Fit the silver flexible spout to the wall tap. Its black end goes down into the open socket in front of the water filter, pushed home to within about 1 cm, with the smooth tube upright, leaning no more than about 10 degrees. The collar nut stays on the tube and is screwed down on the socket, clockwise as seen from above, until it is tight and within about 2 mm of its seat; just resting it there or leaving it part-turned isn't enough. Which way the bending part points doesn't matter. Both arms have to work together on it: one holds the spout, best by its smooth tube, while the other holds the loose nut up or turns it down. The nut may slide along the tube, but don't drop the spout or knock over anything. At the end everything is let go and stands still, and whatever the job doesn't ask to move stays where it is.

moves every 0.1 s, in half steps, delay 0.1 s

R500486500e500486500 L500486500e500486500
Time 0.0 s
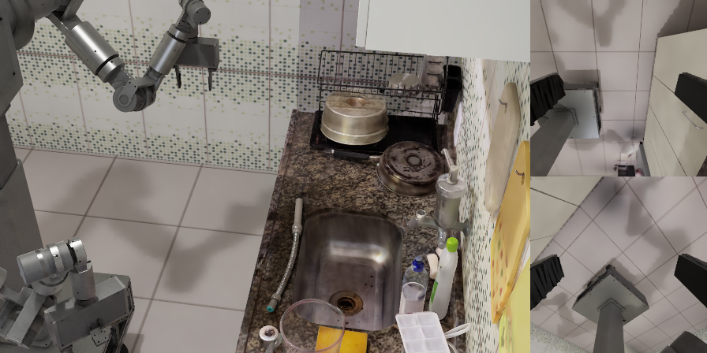C538 R410834512497600498421497438096e375821544 L446830778501600501599499484095e408815744 E500534

R500472500e500472500 L500472500e500472500
R502468500e492464501 L502468500e492464501
R500464500e492460501 L500464500e492460501
R500464500e496462501 L498464500e496462501
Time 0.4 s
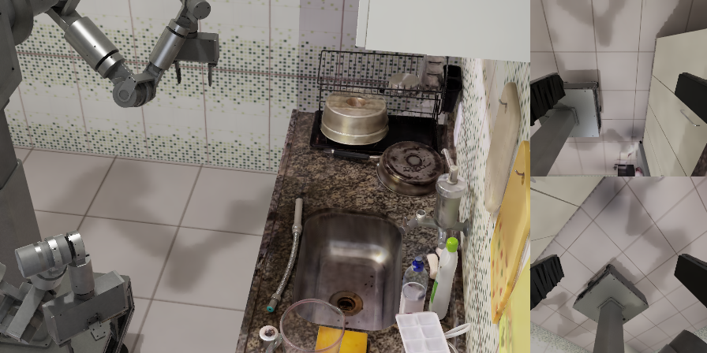C538 R410829511497600498421497438096e376816544 L446825778501600501599499484096e408811744 E500534

R502468500e490462501 L500466500e492464501
R500464500e490458501 L500464500e492460503
R498464500e496462501 L500464500e496462501
R498464500e498464500 L500464500e500464500
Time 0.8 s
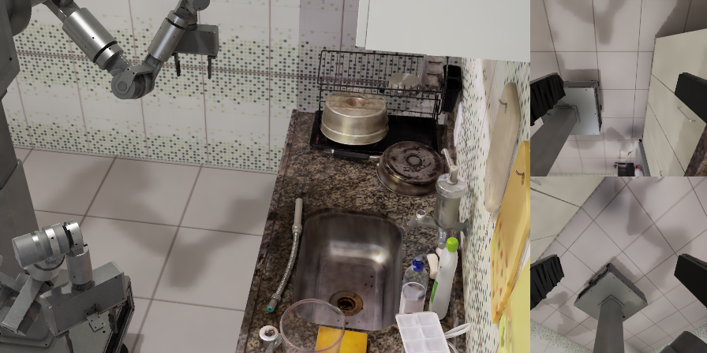C538 R410822511497600498421497438096e375809544 L446818778501600501599499484096e408803744 E500534

R502468500e494462501 L502468500e494464501
R500464500e494460501 L500464500e494460501
R500464500e498462500 L498464500e498462500
R502466500e492462501 L500466500e492464503
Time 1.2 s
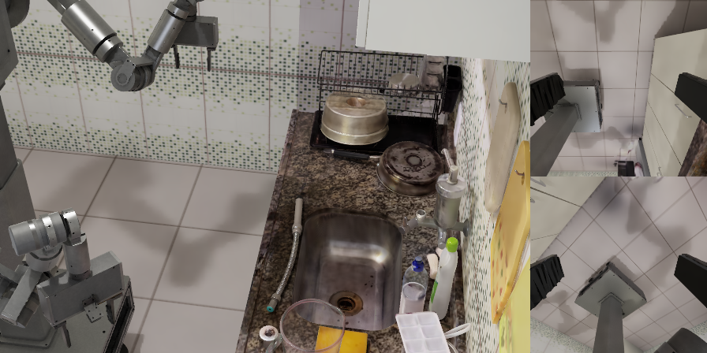C538 R410815512497600498422497438096e376803544 L446812778501600501599499484096e408797744 E500534

R500464500e492458501 L500464500e492460503
R500464500e496462501 L500464500e496462501
R498464500e498464500 L500464500e500464500
R500468500e492464501 L502466500e494462501
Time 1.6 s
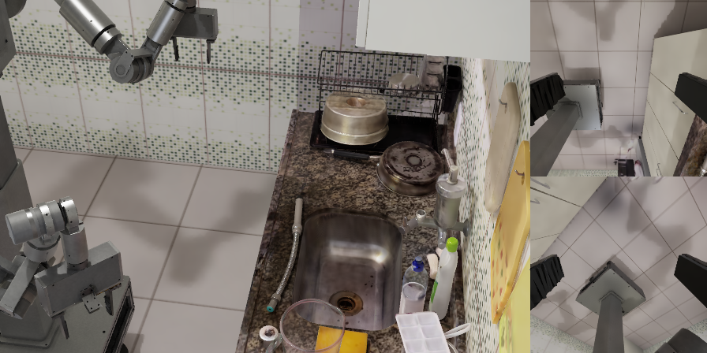C538 R410808512497600498421497438096e376796544 L446805778501600501599499484096e408790744 E500534

R500464500e492460501 L498464500e494460501
R500464500e498462500 L498464500e498462500
R502468500e492462501 L502466500e492462503
R500464500e490458501 L500464500e492460503
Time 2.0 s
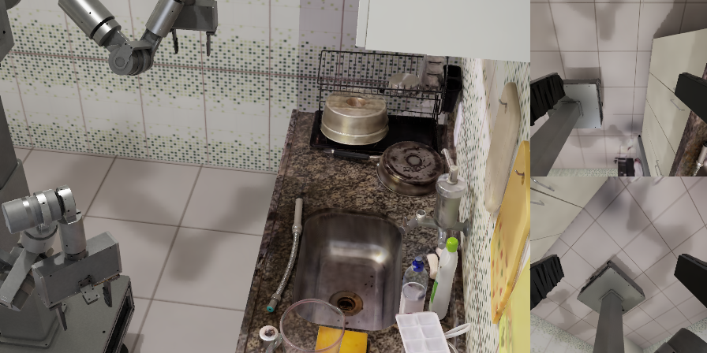C538 R410802511497600498421497438096e376789544 L446798778501600501599499484096e409784744 E500534

R500464500e496462501 L500464500e496462501
R500464500e498464500 L500464500e500464500
R500468500e492464501 L500468500e494464501
R500464500e492460501 L498464500e494460501
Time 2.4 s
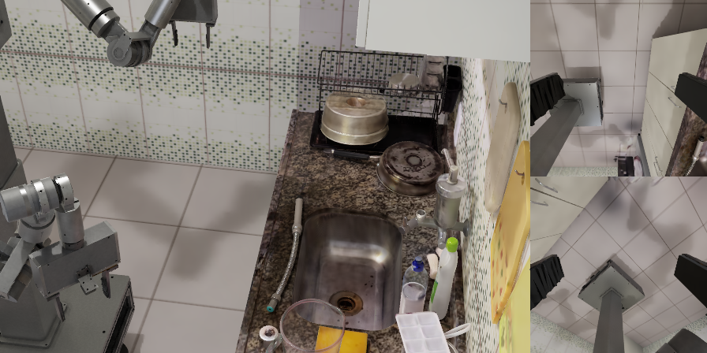C538 R410794511497600498421497438096e376781544 L446790778501600501599499484096e408776744 E500534

R500464500e498462500 L500464500e498462500
R502468500e490462501 L502468500e492464503
R500476500e490470501 L500474500e492470503
R498488500e496486501 L500488500e496486501
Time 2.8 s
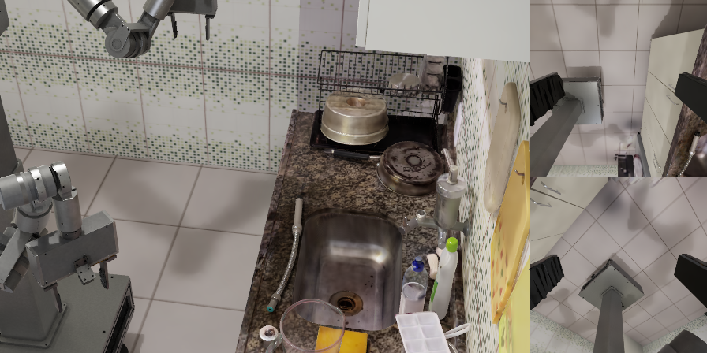C538 R410788511497600498421497438096e376775544 L446784778501600501599499484096e408770744 E500534

Re496496501 Le496496501
Re494496501 Le496496501
Re494496501 Le496496501
Re494496501 Le496496501
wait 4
R506502511499494496460 L494508487500514502460
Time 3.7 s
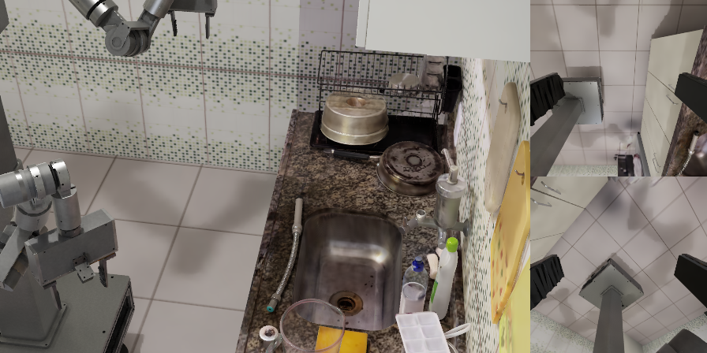C538 R410786511497600498421497438096e376774544 L446783778501600501599499484096e408769744 E500534

R511502521501488492460 L488518471501526504460
R512502525501486490464 L484524460501532506479
R512504525499488490476e490500544 L482526456501538506491e461508463
R518506540500480484491e482502559 L476534445501548508500e450510457
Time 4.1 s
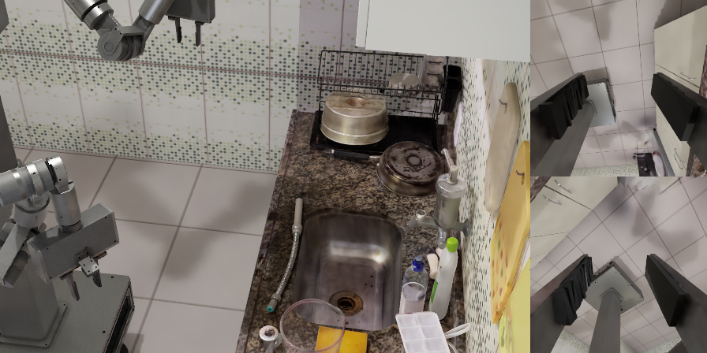C538 R412787515504600498427501432042e374775549 L444787771498600501593502464053e402771741 E500534

R524506555501472480500 L472540431501556510500
R526506559501470478500 L472542431501558510500
R529506563501468476500 L472542431501558510500
R527508563499468478500 L472542431501558510500
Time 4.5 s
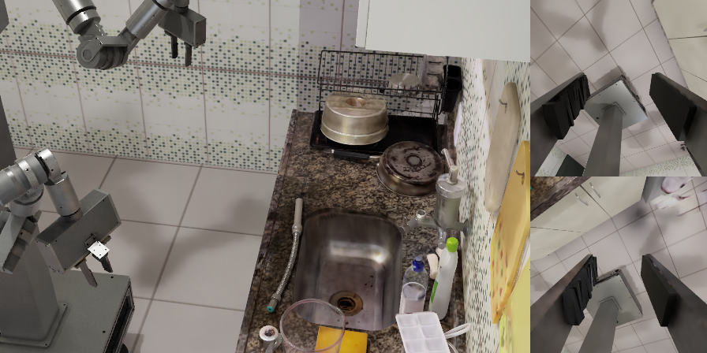C538 R418788527520598501444512418038e367777557 L438795757492600504569508428052e390774734 E500534

R524510557497468478500 L472542431501558510500
R524510557499468476500e439544424 L470542431503560510500
R524508555499468476500e443534441 L471542433503560510500
R524508555499468478500 L473542433501558510500
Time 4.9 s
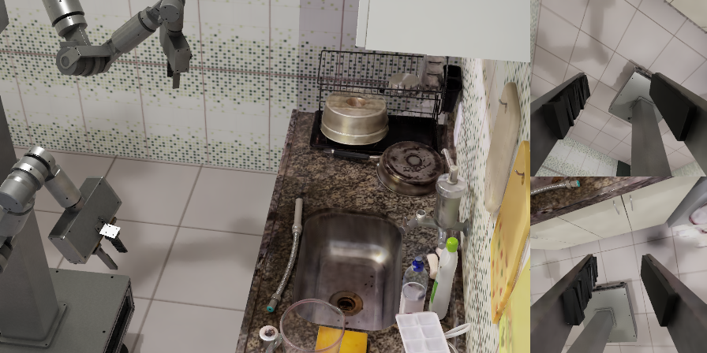C538 R425789541538592508469520407037e355786547 L432805742489599510530513405052e378778732 E500534

R524510557499470478500 L473540433501556510500
R525510563499468476500 L472542431501558510500e472514516
R523508563499468478500e450516491 L473542433501558510500e481516523
R522508559501470478500e455514484 L473540439503558510500
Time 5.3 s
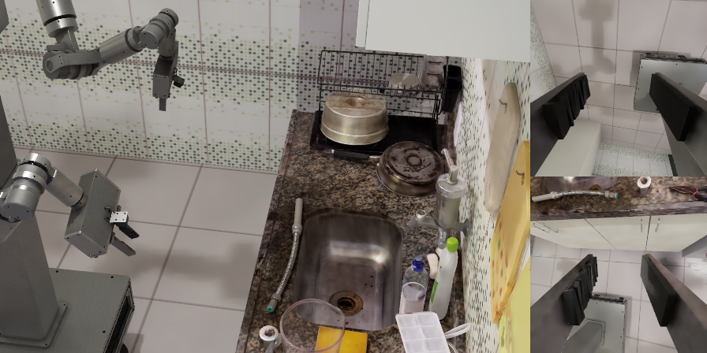C538 R431790554551584518497522403037e344790546 L427814727487598516484514402051e371780732 E500534

R524510559499468476500 L473540433503558510500
R525510561499468478500 L473540433501558510500
R524508559499468478500 L473540435501558510500e502504516
R524508559499468478500 L473542433503558510500e510504517
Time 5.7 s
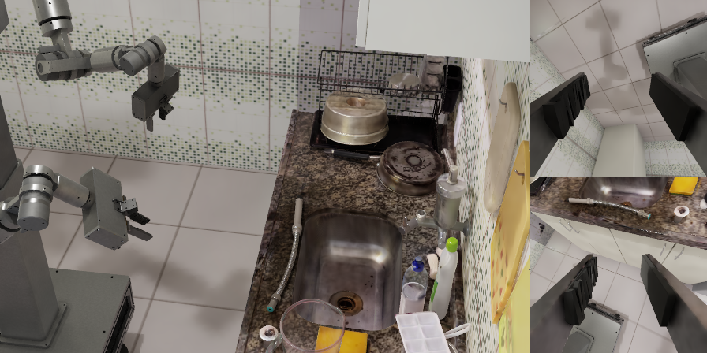C538 R437792567560573531525520405037e335793543 L421823712489597523442513420051e367781733 E500534

R522510560499470478500 L477540439503558508500
R526508559501470476500 L477538435501558508500
R525510561499468478500 L475540433501558510500
R522508558499470478500 L475540433503558510500e519488493
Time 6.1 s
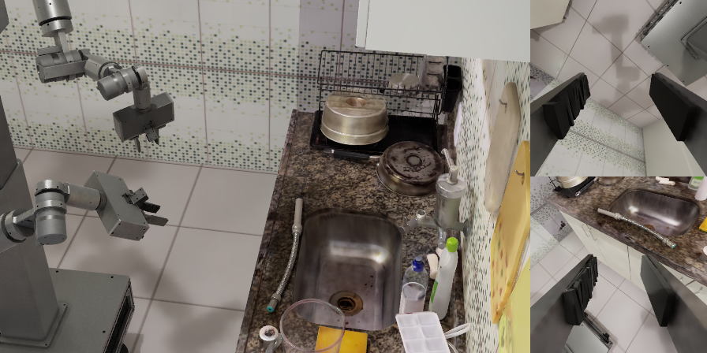C538 R443793579564563545547514413037e330794541 L416831699494596528414509449051e368781733 E500534

R522506554499470478500 L475538435503556508500e525486490
R518506542500478484500 L482534446503550506500
R512504529501486490500 L484528454501542506500
R510502525499486492500 L484522460501534506500
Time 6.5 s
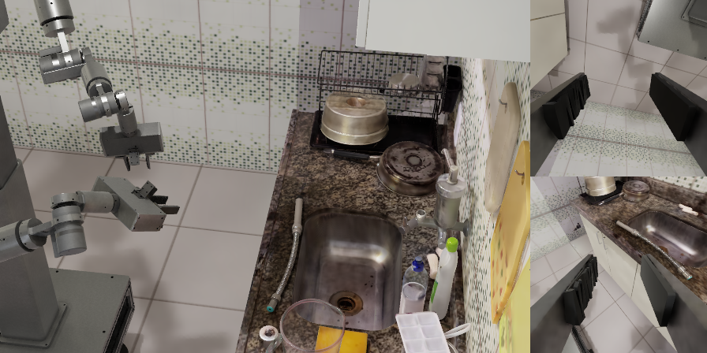C538 R447794591562553557566504425037e331794538 L411840685500595531401503489051e371778730 E500534

R511502523499488492500 L487518465501528506500e518486487
R506500513501494494500 L493510481500516502500e518492498
L504500499
hold
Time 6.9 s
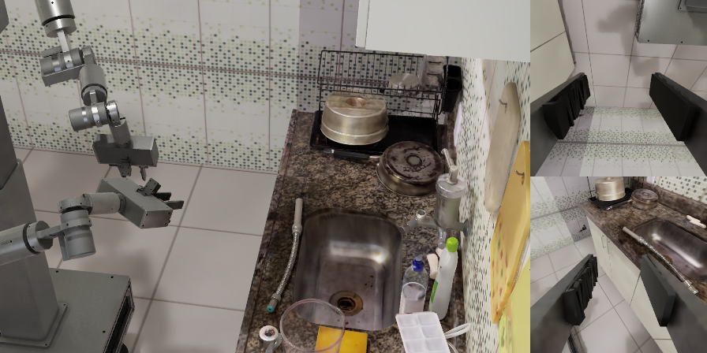C538 R449795595560550562572500431037e333794538 L408844678503595531400500510051e373775728 E500534

hold
B505499500
B510498499
B515497500
B518496500
B520495500
B521494500
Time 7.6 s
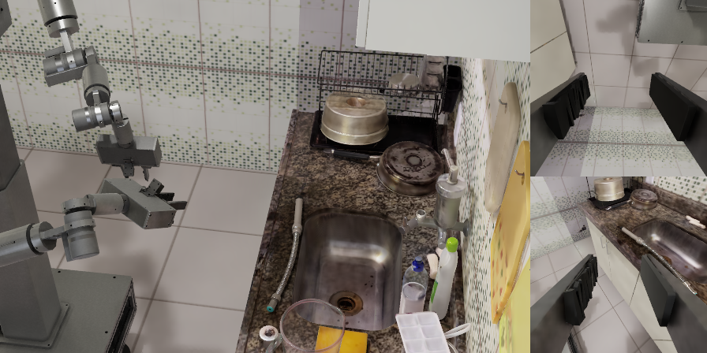C538 R452795595560550562572500431037e335794537 L411844678503595531400500510051e375775727 E500534

B521493500
B521493500
B521493500
B521493500
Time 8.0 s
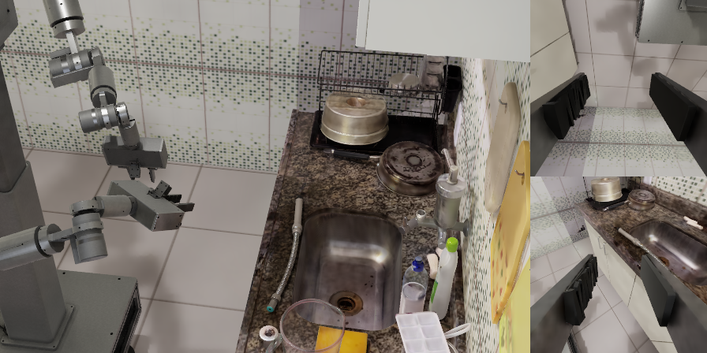C538 R456795593560550562572500431037e339794536 L415844676503595531400500510051e379775726 E500534

B521493500
B521493500
B521493500
B521494500
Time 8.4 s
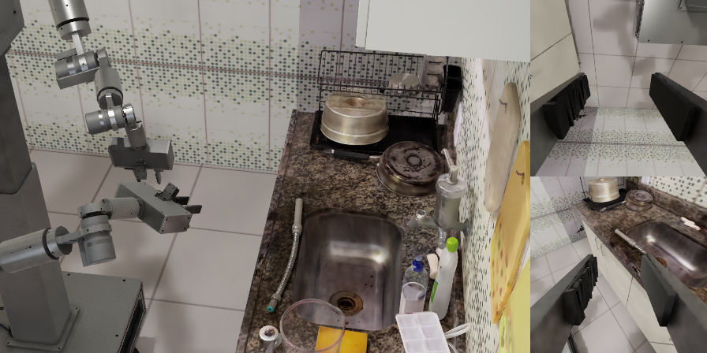C538 R461795591560550562572500431037e344794534 L420844674503595531400500510051e385775724 E500534

B521494500
B521494500
B521493500
B521493500
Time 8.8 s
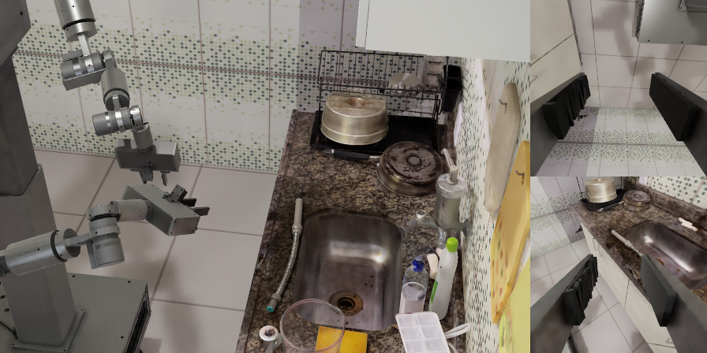C538 R465795589560550562572500431037e348794532 L425844672503595531400500510051e389775722 E500534

B521493500
B521493500
B521494500
B521494500
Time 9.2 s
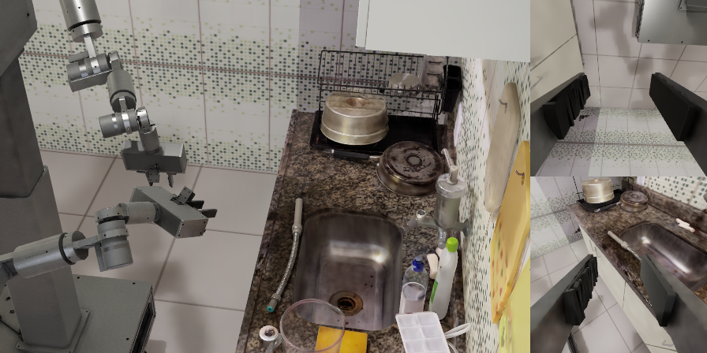C538 R470795587560550562572500431037e353794530 L429844670503595531400500510051e394775720 E500534

B521494500
B521493500
B521493500
B520493500
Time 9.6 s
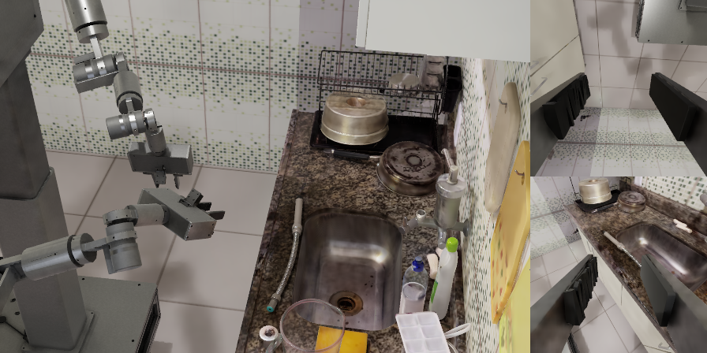C538 R475795586560550562572500431037e358794528 L434844669503595531400500510051e398775718 E500534

B520493500
B520493500
B521493500
B521494500
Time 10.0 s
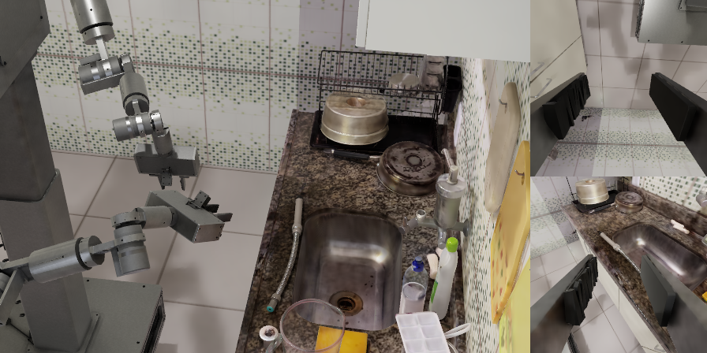C538 R479795584560550562572500431037e362794526 L438844667503595531400500510051e403775716 E500534

B521494500
B521494500
B521493500
B521493500
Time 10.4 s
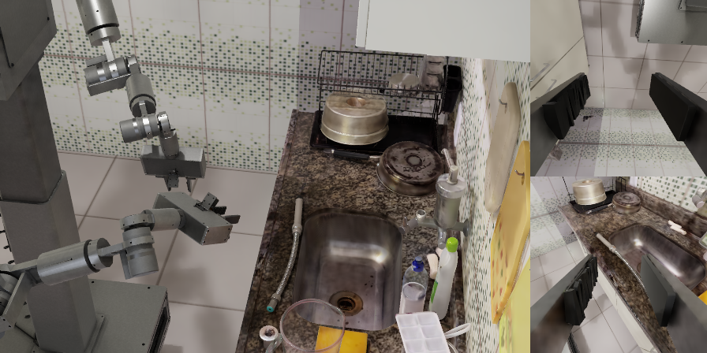C538 R484795582560550562572500431037e367794525 L443844665503595531400500510051e407775715 E500534

B521493500
B521493500
B521493500
B521493500
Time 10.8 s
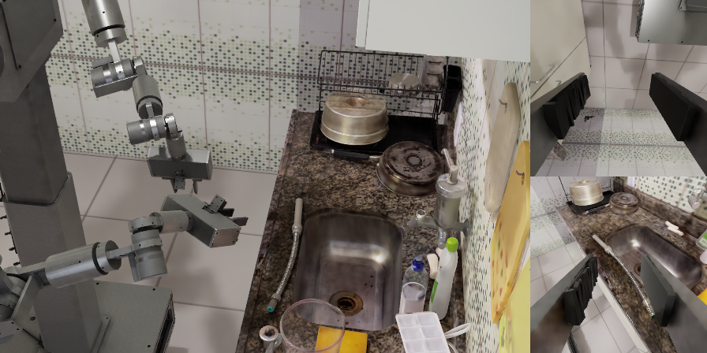C538 R488795580560550562572500431037e371794523 L447844663503595531400500510051e412775713 E500534

B521494500
B521494500
B521494500
B521493500
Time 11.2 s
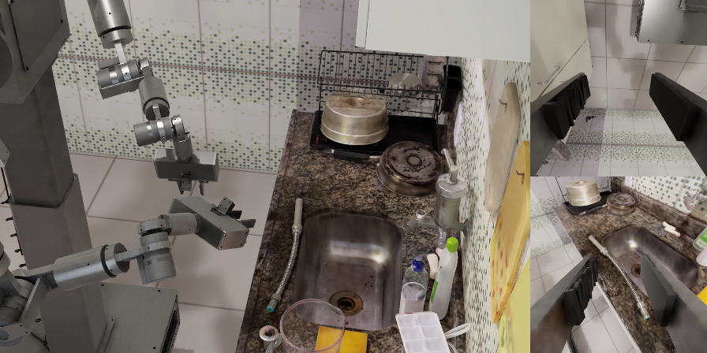C538 R492795579560550562572500431037e375794521 L451844662503595531400500510051e416775711 E500534

B521493500
B521493500
B521493500
B521493500
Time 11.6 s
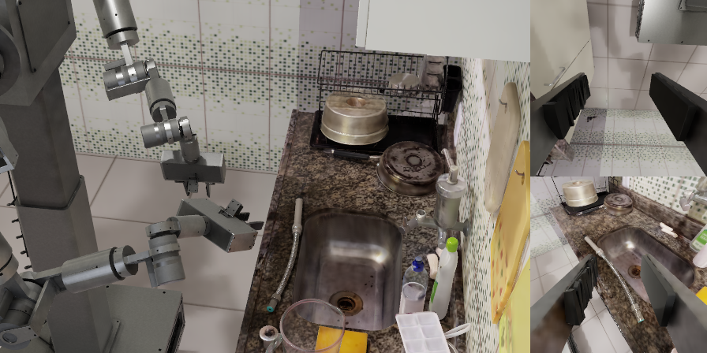C538 R497795577560550562572500431037e380794519 L457844660503595531400500510051e421775709 E500534

B521494500
B521494500
B521494500
B521493500
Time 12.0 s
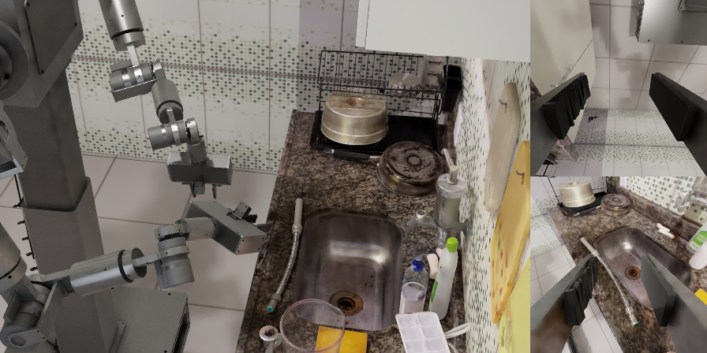C538 R502795575560550562572500431037e385794517 L461844658503595531400500510051e426775707 E500534

B521493500
B521493500
B521493500
B521493500
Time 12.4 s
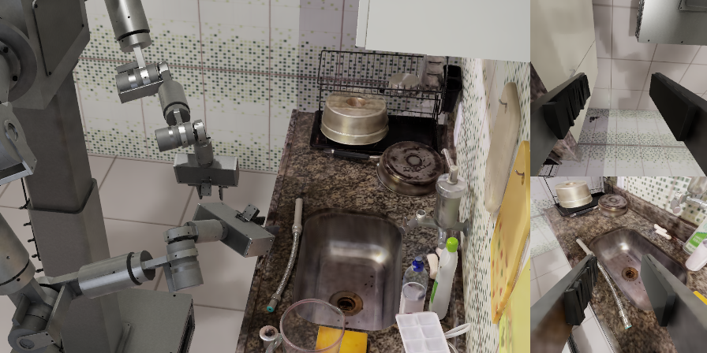C538 R506795573560550562572500431037e390794516 L466844656503595531400500510051e430775706 E500534

B521493500
B521494500
B521494500
B521494500
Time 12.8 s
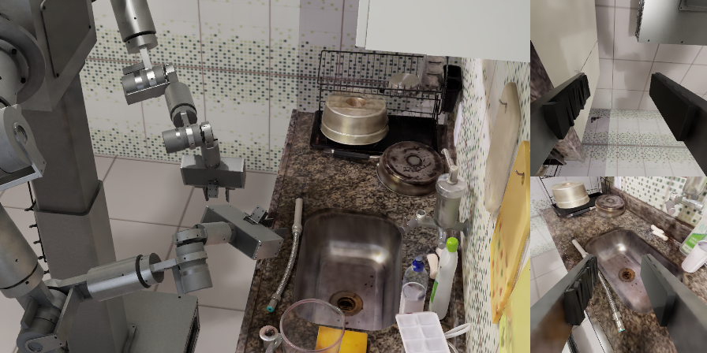C538 R511795571560550562572500431037e394794514 L470844654503595531400500510051e435775704 E500534

B520493500
B520493500
B520493500
B521493500
